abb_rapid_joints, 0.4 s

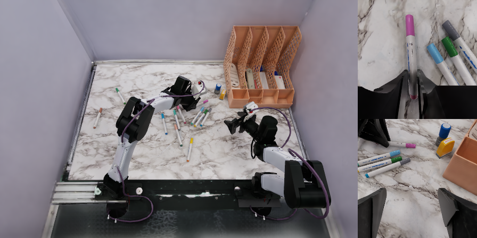R joints 0 68 13 42 -31 -11, 316 -221 109, 83 51 -22, 54 -84 5, 77. L joints -33 130 91 -6 25 22, 441 -44 20, 30 -69 -66, -91 -41 1, 13. Camera -160 44 959, 48 -1 -88, -1 -100 0
T_ROB_R: MoveAbsJ [0.0,68.3,12.8,41.9,-31.0,-10.8], vmax, fine, tool0;
T_ROB_R: g_MoveTo 76.6;
T_ROB_L: MoveAbsJ [-32.6,130.0,90.9,-6.2,24.6,22.2], vmax, fine, tool0;
T_ROB_L: g_MoveTo 12.7;

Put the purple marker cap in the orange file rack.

T_ROB_R: MoveAbsJ [-5.8,66.5,34.8,-18.7,-65.6,-51.3], vmax, fine, tool0;
T_ROB_R: g_MoveTo 62.7;
T_ROB_L: MoveAbsJ [-33.2,117.6,91.3,-16.9,29.4,25.2], vmax, fine, tool0;
T_ROB_L: g_MoveTo 0.0;
